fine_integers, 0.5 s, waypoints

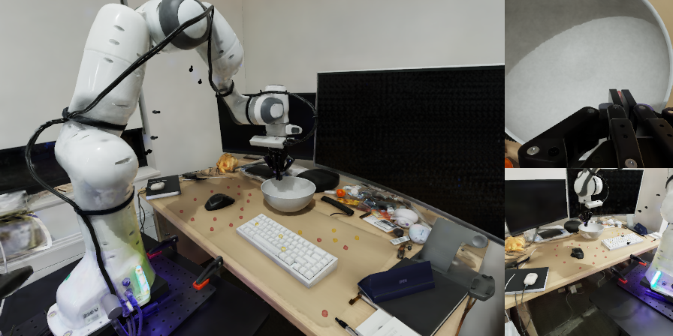R 610 -86 120, -1 -3 -100, 2 100 -3, 8. Camera -217 -560 503, 76 56 -34, 58 -81 -4
61014,-8574,11996,-291,-31328,468,824

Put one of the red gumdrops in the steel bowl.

61607,-10172,4455,136,-31405,34,30
